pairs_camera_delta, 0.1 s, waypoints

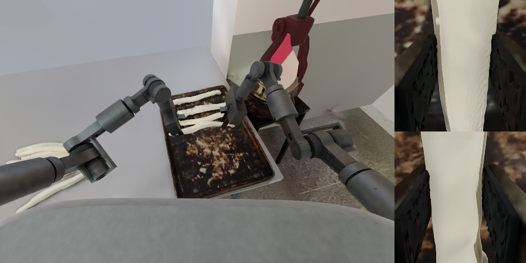R 133 -42 860, -27 58 77, -2 -80 60, 25. L -86 -5 854, 24 53 82, 24 78 -57, 26. Base. Camera 808, -1 -59 -81

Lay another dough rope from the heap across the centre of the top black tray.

R: position x=+11 y=+1 z=+7 grip=-3 | L: position x=+11 y=+7 z=+3 grip=-2 | base forward=+0 left=+0 turn_left=+0.0
